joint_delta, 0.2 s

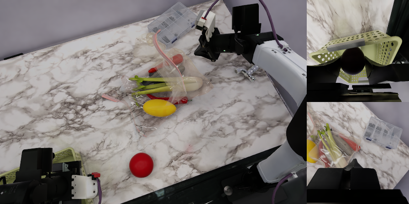R joints -9 107 79 -21 -40 -40, 471 -286 134, 59 56 -58, 70 -71 4, 0. L joints -13 73 45 -59 9 90, 199 276 72, 1 -15 -99, -97 22 -5, 74. Camera 143 -10 743, 31 -10 -95, -33 -94 -1

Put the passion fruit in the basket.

R505502496486491510500 L503507479549501508460
